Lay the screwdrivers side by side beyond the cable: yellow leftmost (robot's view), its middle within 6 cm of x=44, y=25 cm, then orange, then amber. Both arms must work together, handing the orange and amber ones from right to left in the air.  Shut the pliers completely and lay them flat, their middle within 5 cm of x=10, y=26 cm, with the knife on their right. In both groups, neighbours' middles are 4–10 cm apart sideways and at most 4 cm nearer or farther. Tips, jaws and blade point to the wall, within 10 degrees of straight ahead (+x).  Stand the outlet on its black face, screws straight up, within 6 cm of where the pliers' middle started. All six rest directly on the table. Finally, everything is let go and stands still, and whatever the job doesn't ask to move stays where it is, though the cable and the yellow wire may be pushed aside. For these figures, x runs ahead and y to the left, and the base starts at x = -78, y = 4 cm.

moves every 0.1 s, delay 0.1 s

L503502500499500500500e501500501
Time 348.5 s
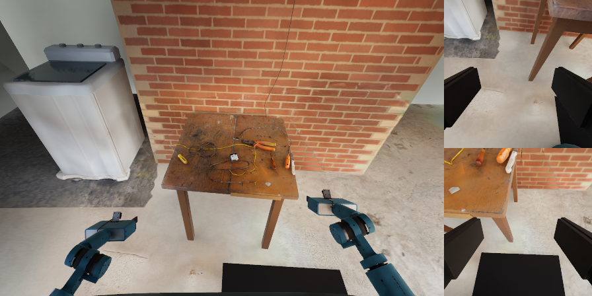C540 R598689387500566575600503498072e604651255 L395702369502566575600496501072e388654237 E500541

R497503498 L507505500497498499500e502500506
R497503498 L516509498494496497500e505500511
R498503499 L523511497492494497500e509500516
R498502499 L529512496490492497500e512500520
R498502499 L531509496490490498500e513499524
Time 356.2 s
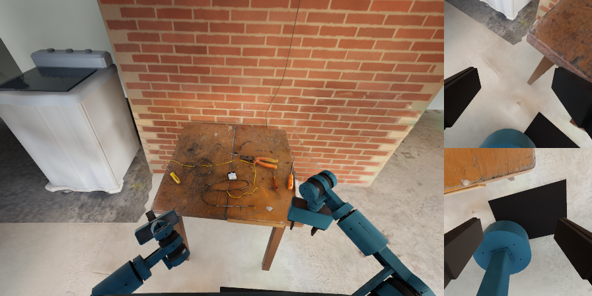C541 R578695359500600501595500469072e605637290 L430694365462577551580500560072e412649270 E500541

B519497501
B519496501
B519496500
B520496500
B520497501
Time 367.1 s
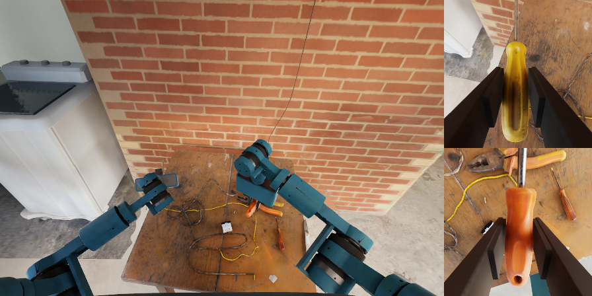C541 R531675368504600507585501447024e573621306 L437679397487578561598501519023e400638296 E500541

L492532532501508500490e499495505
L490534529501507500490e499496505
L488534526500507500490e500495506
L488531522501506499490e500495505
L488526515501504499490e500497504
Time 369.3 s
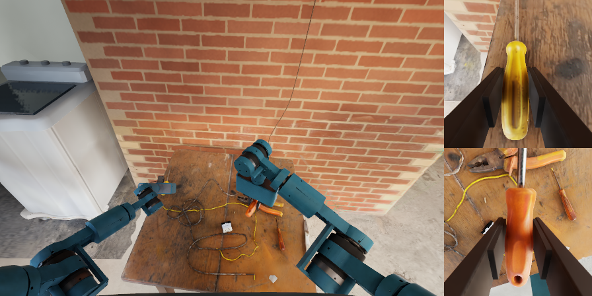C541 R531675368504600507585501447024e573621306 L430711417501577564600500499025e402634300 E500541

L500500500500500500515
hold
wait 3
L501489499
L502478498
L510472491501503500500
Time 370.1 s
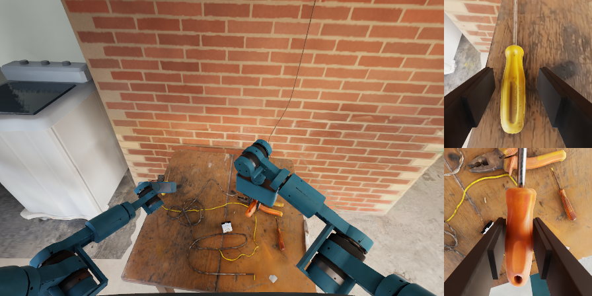C541 R531675368504600507585501447024e573621306 L430707417501577564600499500043e401635299 E500541

L517470483501506500500
L523473474500507500505
L528473471500508500505
L529474470500508500505
L529474470500508500500
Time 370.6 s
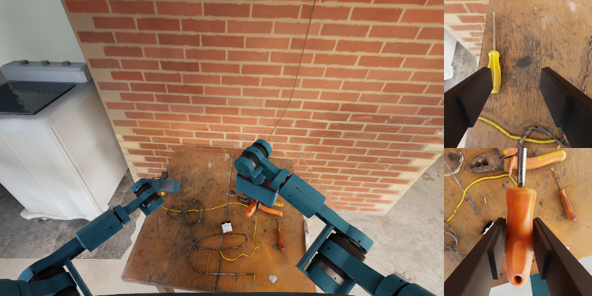C541 R531675368504600507585501447024e573621306 L441692406508576564599500488048e396640293 E500541

L525479475500507499500e494504495
L521483479500506499500e495502497
L510491489500503500500
L502498497
hold
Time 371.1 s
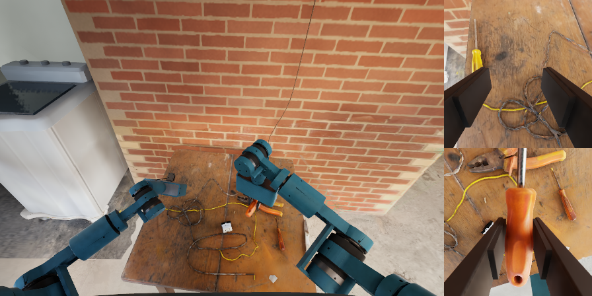C541 R531675368504600507585501447024e573621306 L451683396514576563598499479050e395642290 E500541

hold
hold
L509503495501502501500e504503497
L531510481502506501500e515510486
L558516462503510500500e528519472
L582516445505513499500e539524459
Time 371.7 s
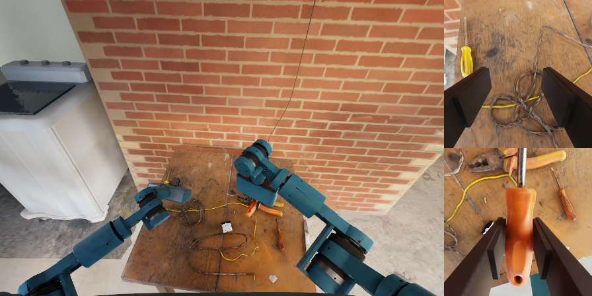C541 R531675368504600507585501447024e573621306 L460686390517575564596501473050e399645285 E500541

L595508434507514497500e546523450
L597495430507514495500e548519445
L590482432508513494500e547512446
L578473440508510494500e542506450
L556473456506506495500e533501462
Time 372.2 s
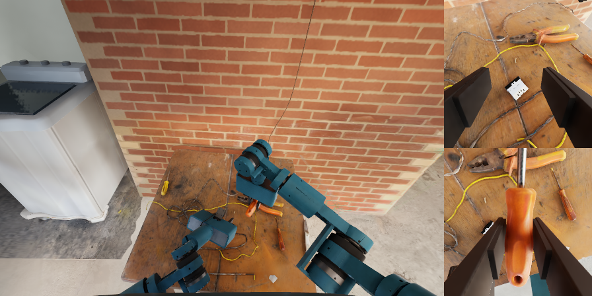C541 R531675368504600507585501447024e573621306 L507682357538563568587501451050e421654261 E500541

L532483473503503496500e519500476
L513493489e507500490
L502499498
hold
hold
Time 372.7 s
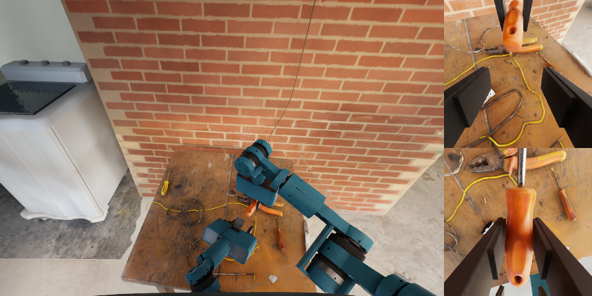C541 R531675368504600507585501447024e573621306 L520676348544558569585499447050e430654253 E500541

hold
L509499513e503496517
L523497539e511485547
L523493546e512481552
L510493525e506490526
L502496506
hold
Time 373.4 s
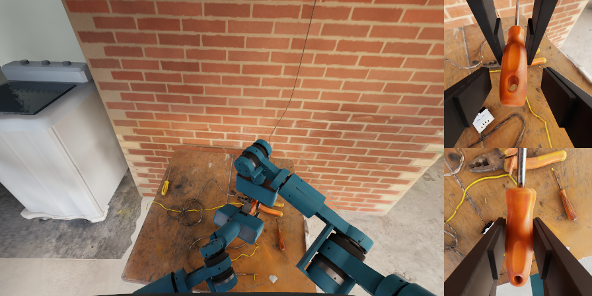C541 R531675368504600507585501447024e573621306 L527674361544558569585500447050e433649267 E500541

hold
hold
L500500500500500500460
L500500500500500500460
L500499500501500500462
L500500500500500500477
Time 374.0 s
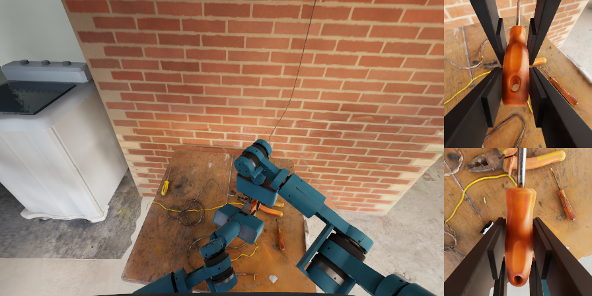C541 R532675368504600507585500447024e573621306 L527674361543558569585500447024e433649267 E500541

L500501500500500500478
L500499500501500500478
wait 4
R500500500500500500520
R500500500500500500520
R500500500500500500514
hold
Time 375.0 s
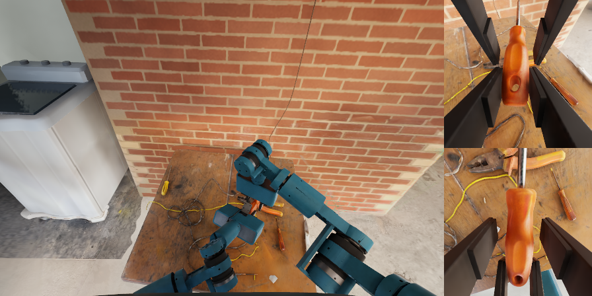C541 R532675368504600507585500447042e573621306 L527674361544557569585500447024e433649267 E500541

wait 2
R503489505
R505477509
R506472511
R506472511e509480517
R504484507e509487512
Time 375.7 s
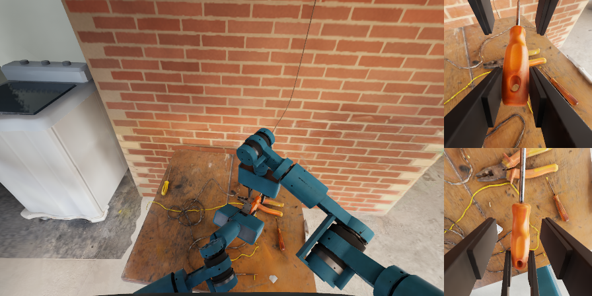C541 R533666371504600507585501447043e573617310 L527674361544557569585500447024e433649267 E500541

R503495504
hold
hold
L486511513499497501490e494500506
L448537545497489503490e479499520
L397559582495480504490e461495536
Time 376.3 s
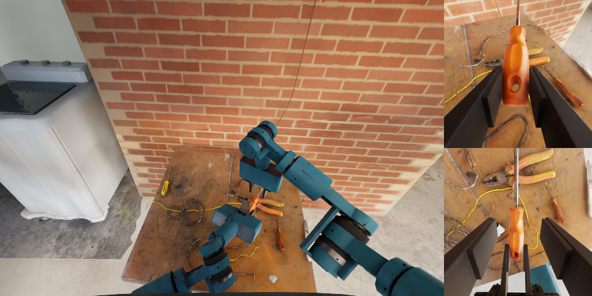C541 R534663373504600508585501447043e575614313 L522679365540559570587499451024e431649269 E500541

L355561603495473504490e450490545
L409530561498483503490e471492527
L403518557500482501490e470489526
L375519565499477498490e463485530
L398510548499482500490e471487523
